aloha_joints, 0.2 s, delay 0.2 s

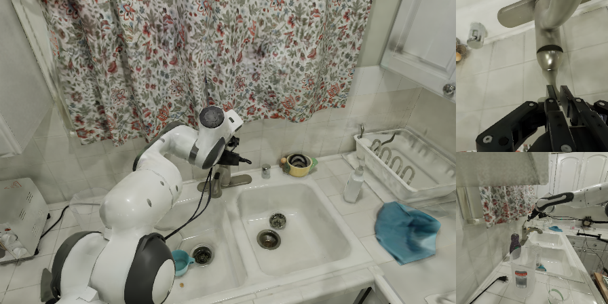R joints -15 34 -12 -72 22 145 -22, 811 -335 270, 65 -16 -75, 25 97 0, 13. Camera -51 -245 893, 79 -10 -60, -12 -99 0
[-0.261, 0.585, -0.208, -1.252, 0.381, 2.527, -0.378, 0.15]

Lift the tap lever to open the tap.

[-0.226, 0.371, -0.222, -1.502, 0.359, 2.564, -0.396, 0.84]
